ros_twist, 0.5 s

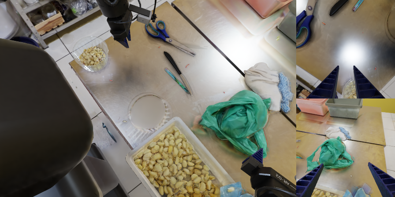R 439 -315 256, 79 23 -57, 28 -96 1, 103. L 380 270 96, 11 -26 -96, -71 -70 11, 34. Camera 166 -143 785, 20 26 -94, 82 -58 1

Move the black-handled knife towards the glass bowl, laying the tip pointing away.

right_twist: {linear: {x: 0.000, y: 0.000, z: 0.000}, angular: {x: 0.00, y: 0.00, z: 0.00}}
right_gripper: {position: 0.103}
left_twist: {linear: {x: 0.101, y: -0.098, z: -0.030}, angular: {x: 0.04, y: -0.08, z: -0.61}}
left_gripper: {position: 0.034}
